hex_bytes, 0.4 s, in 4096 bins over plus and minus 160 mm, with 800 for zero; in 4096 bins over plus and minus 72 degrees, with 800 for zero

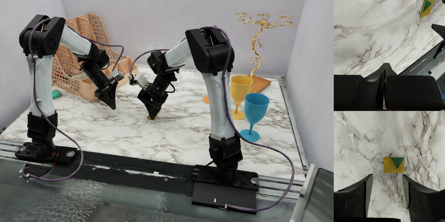R -53 648 952, -46 88 14, 27 -1 96, 52. L -217 632 972, 58 80 -18, 76 -60 -24, 0. Camera 687, 0 56 83, 100 0 0

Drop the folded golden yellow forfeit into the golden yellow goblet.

85480683480681A7EC4A87EE7727328048377E7FFF
